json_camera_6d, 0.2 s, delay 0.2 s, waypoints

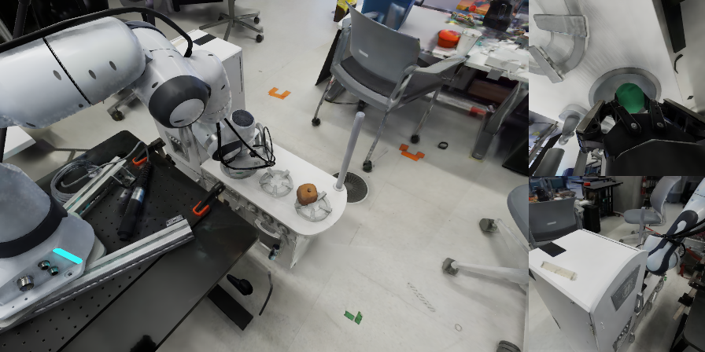R -108 -42 1176, -12 40 91, -97 16 -20, 53. Camera 900, 0 -62 -78
{"arm": {"position": [-0.108, -0.042, 1.176], "rotation": [0.226, 0.902, -0.368, -0.966, 0.159, -0.203], "gripper": 0.053}}

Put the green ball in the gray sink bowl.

{"arm": {"position": [-0.108, -0.032, 1.211], "rotation": [0.247, 0.898, -0.363, -0.960, 0.174, -0.220], "gripper": 0.012}}
